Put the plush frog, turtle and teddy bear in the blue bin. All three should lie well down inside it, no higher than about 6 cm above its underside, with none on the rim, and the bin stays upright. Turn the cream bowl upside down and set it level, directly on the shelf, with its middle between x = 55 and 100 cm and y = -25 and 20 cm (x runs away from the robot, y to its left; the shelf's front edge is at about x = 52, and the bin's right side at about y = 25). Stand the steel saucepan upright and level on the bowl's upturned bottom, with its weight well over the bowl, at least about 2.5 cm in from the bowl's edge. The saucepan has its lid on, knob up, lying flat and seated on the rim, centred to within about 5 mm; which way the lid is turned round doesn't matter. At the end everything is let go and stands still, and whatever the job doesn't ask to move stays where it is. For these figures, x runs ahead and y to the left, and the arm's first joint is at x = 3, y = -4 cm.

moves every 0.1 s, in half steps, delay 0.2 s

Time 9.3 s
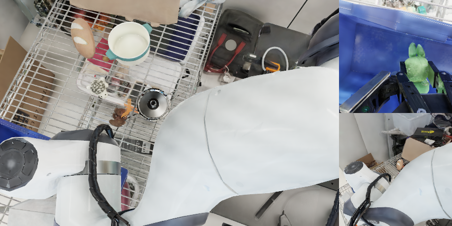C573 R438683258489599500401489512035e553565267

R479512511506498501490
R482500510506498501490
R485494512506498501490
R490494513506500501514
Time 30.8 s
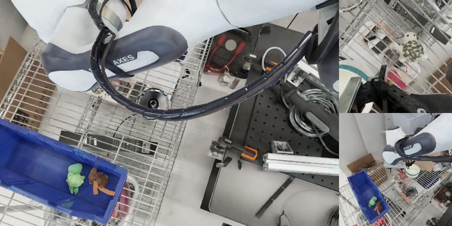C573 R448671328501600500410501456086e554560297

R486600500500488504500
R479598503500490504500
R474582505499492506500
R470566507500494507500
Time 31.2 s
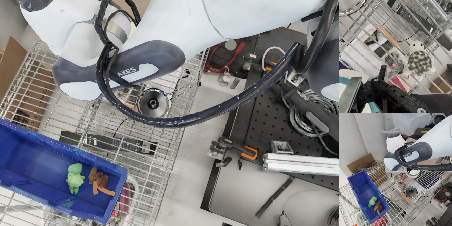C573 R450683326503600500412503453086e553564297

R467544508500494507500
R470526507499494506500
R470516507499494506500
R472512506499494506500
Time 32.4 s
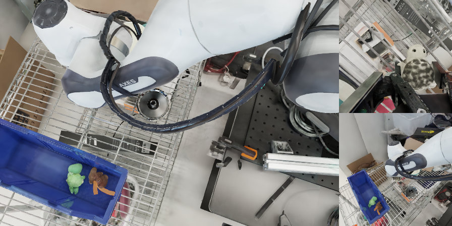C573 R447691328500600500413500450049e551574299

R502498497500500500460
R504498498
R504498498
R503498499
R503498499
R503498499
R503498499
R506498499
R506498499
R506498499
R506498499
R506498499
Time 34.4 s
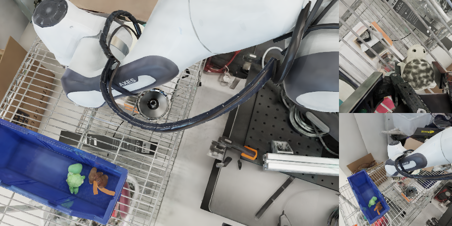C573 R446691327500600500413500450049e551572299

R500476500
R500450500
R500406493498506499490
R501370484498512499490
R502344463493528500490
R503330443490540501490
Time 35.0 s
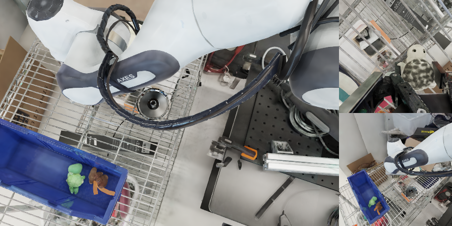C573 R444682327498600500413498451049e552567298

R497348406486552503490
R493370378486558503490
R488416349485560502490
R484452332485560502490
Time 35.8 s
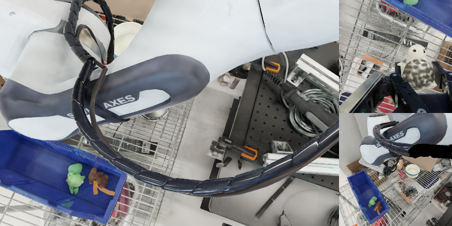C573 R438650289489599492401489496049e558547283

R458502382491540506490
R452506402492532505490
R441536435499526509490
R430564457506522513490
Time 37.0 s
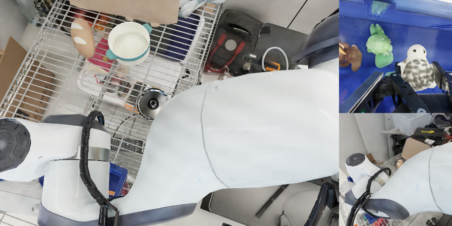C573 R425677268476597505405476520049e552570268

R460544496501504506490
R468528499500504504490
R477516500
R481510500
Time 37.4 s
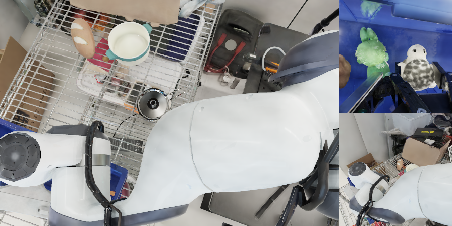C573 R421684268474596506406473519049e550579268

R486508500500506500514
R490510501500506500514
R487506499499504502514
R482494496500502504508
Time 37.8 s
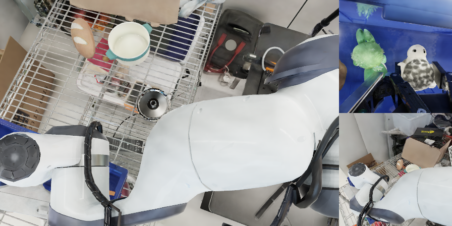C573 R421686268475597507406474521055e550583269

R479482492
R482478491
R488482493
R495490497
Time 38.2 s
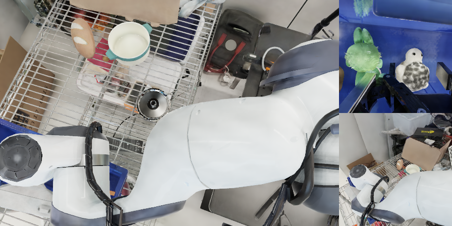C573 R420687268474596507406473522063e550586270

hold
R503502502
R503502502
R504502500
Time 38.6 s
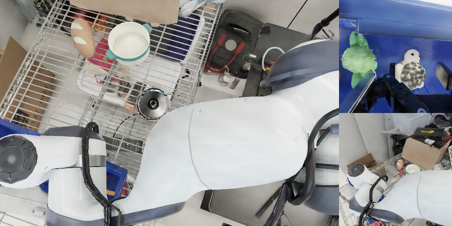C573 R419686268473596507406472522063e550585270

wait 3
R511478497
R519454495498498499500
R532414489495498497500
R546382483491498495500
R554356477485496491500
R563344471479494485500
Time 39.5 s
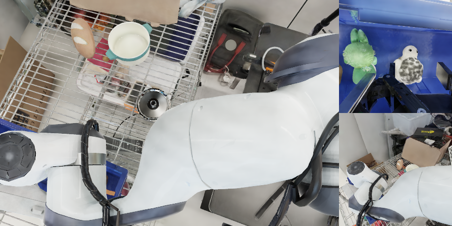C573 R419679268473596507407472523063e550577269

R577346482479496477500
R584350493479498473500
R597392544500504469488
R608436588523510467488
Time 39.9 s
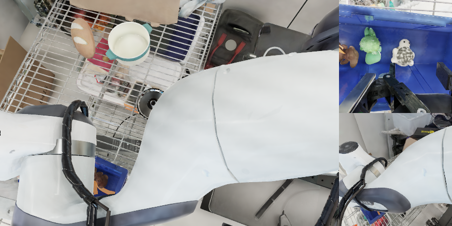C573 R425656267480598501405480526063e554560270

R615476623543512465481
R615498637553518464491
R611506637553518467487
R605508634548516471495
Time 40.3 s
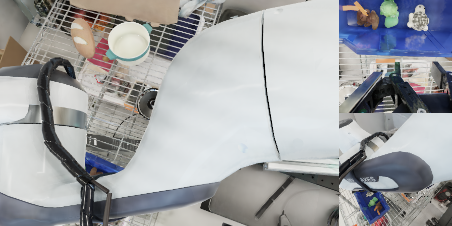C573 R439648285498598518405492529041e557551270

R598514634543514477495
R595520632536512480500
R595526632529510483500
R594528629527510484500
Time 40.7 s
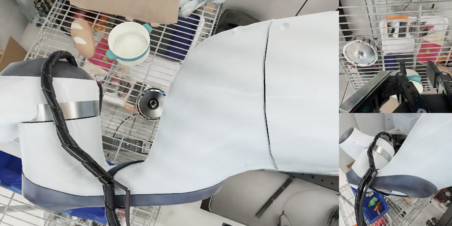C573 R454651307513590541407497535036e558550268

R592530625525508487500
R586530624525506490500
R584534623525504490500
R582534622525504490500
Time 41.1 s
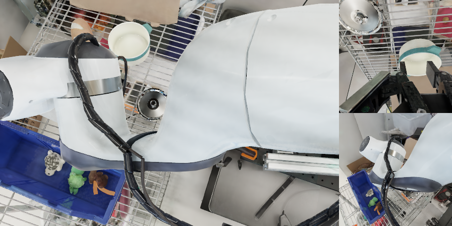C573 R468655329524582552409501541036e558550269

R555526579519502493500
R526514537511500497500
R504504505
R494498491
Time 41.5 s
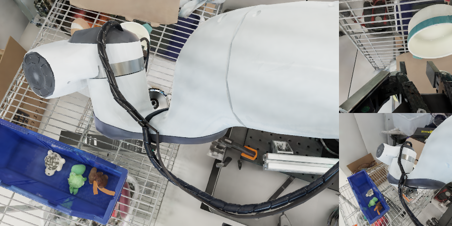C573 R479660345531574560410502544036e557551270

R492496490
R493496493
R496498495
hold
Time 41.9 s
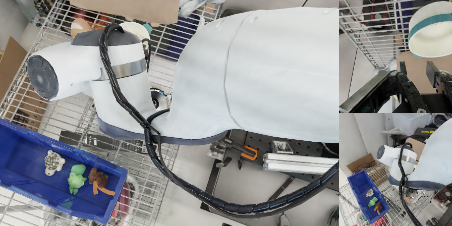C573 R478660344530574561410501544036e557551269

hold
hold
hold
hold
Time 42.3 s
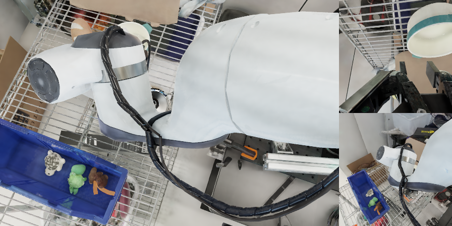C573 R478660344529574561410500543036e557552268

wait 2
R507514511508500495500
R514530527520500491500
R522550544534500483500
R525566555543500480500
R520570552541500479500
R508564547537500483500
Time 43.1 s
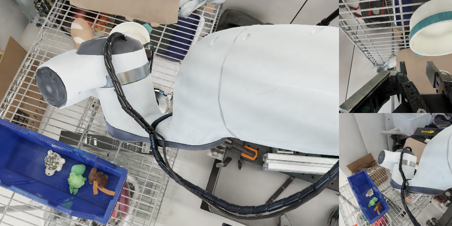C573 R482664349532566568410500543036e555557267

R497552538527500486500
R493542531521500489500
R490536524517500492500
R491536523514500492500
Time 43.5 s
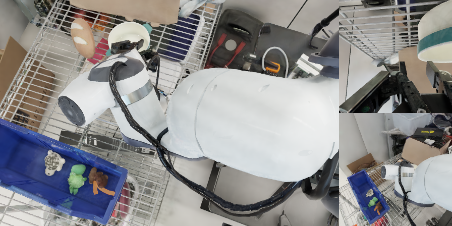C573 R485674354536554576410500543036e552568265

R491526518510500495500
R492518514508500495500
R491510511505500496500
R492506509
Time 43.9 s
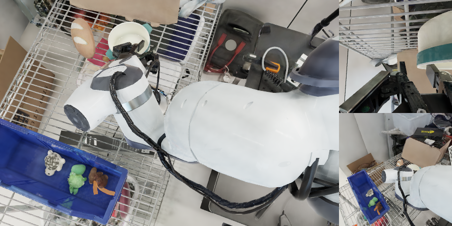C573 R485678356536550578409500542036e551574265

R492504509504502498464
R495506509504502498464
R493506507502502497467
R495508504501500498478
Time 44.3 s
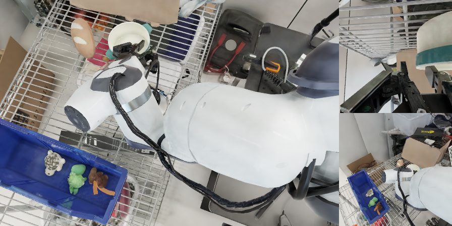C573 R485678356537549579409500543022e551575265

R496506500501500498488
R498506496498500499495
R499506497498500499495
R499506497497500501495
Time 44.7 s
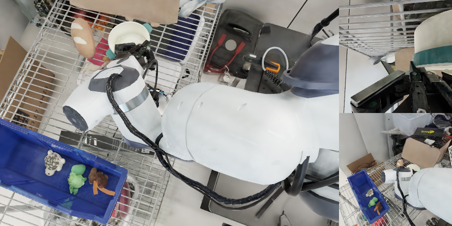C573 R484678357538548579410500543005e551577266

R499506497
R500506496
R500506496
R502506497
R500506496
R500506496
R500506496
R500506496
R500506496
R500506496
R500506496
R500506496
R499480497496494495495
R497454498494488491495
R488426500485470472495
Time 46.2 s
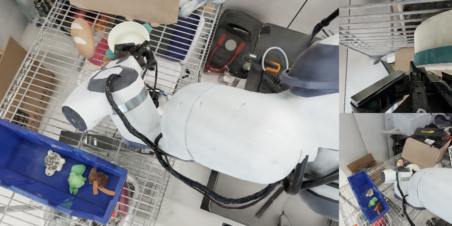C573 R484678357538547579410500543005e551577266

R483400501476456452495
R484394499469448436495
R490398496467444428495
R493416496466442425495
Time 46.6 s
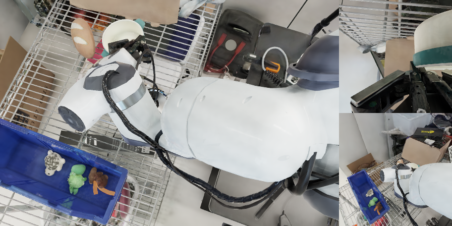C573 R479668359532546583405520525005e551572267

R497432498467442423495
R496446500469442422495
R496454500471442421495
R494464501475440419495
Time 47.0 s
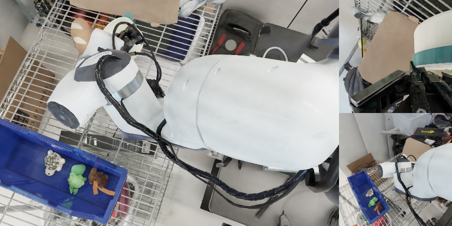C573 R474658359525546585417556494005e553563268

R494472501478440418495
R494482501479442416495
R493488503482442416495
R491496504484442415495
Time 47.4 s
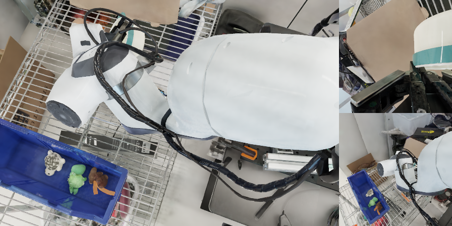C573 R470654360519545587452581468005e554559271

R491500504489442415495
R489506503492444415495
R489508503494444414495
R486514503498446412495
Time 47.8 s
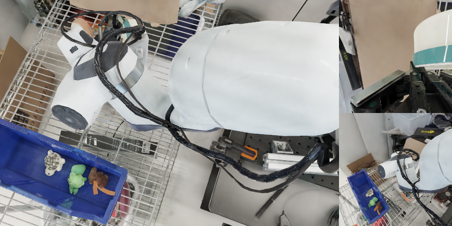C573 R467655360512543589500590456005e554558273

R484520507501446411495
R483530508504446411495
R478536510505446412495
R475542510508448411495
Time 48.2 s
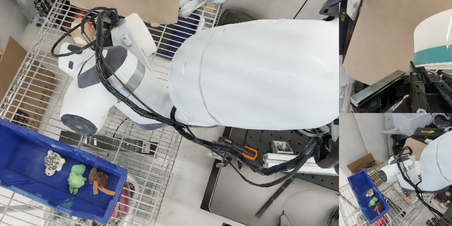C573 R464658361506540592548579463005e553560274

R472544511513448411495
R469548512515450411495
R468552511517450412495
R468556511521452412495
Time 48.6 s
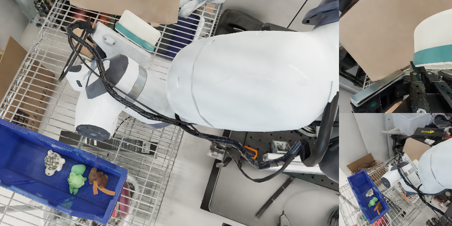C573 R461665362498534594585550483005e551566275

R468558511524452411495
R474562508521462433495
R480564506517470454495
R485550505510480473495
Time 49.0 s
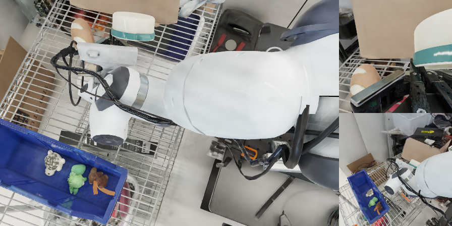C573 R458674362489527596599512508005e550574275

R487536506508488484495
R487522506504492490496
R487514506504494493495
R491506506503496495495
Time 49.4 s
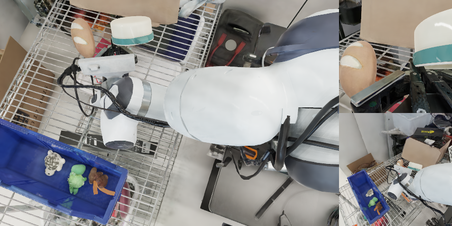C573 R457682362485525596599502514005e549581276

R495504509503496495495
R499500509501498494496
R499500509501498494496
R499500509501498494495
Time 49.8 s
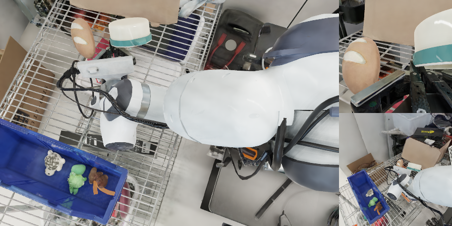C573 R456683362485524596599502515005e549583276

R501500510501498494495
R502500508
R502500508
R502500508
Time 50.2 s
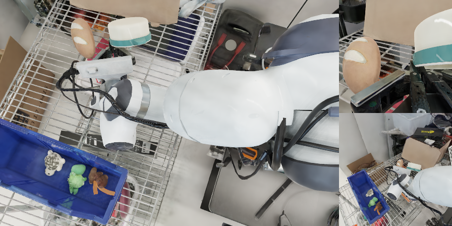C573 R456683362484524596599500516005e549583276

R503500507
R503500507
R506502506
R507502504
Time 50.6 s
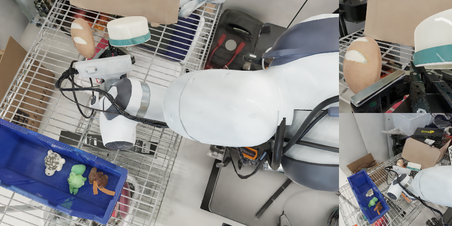C573 R455683362484524596599499517005e549583276

R507502504
R504502500
R504502498
R504502498500500500536
R504502498500500500536
R504502498500500500533
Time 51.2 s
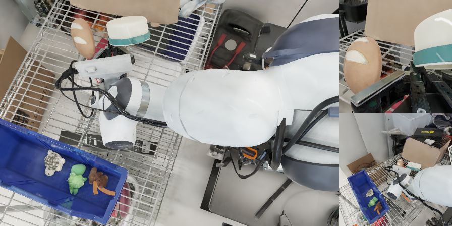C573 R455683363484524596599499517006e549584276

R501502491499500502524
R498500485499502502514
R498498485
R500498486
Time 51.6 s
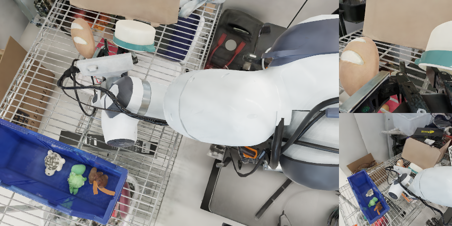C573 R456683364484524596599498517041e549584276

R500498488
R501498494
R504498498
R504496500
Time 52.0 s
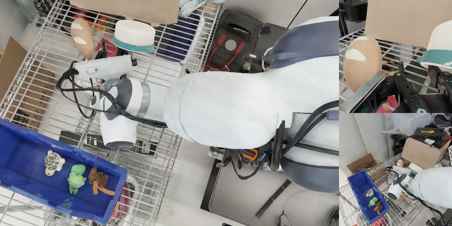C573 R455683362484525596599499517041e549584276

R505496503
R503496502
R504500486488500500500
R507504469476500497500
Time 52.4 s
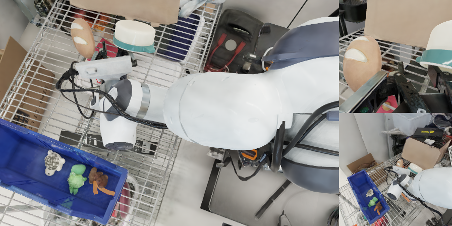C573 R455683362484524596599499516041e549584276

R509508456464500494500
R514508450456500491500
R519508451454498490500
R523508451452498489500
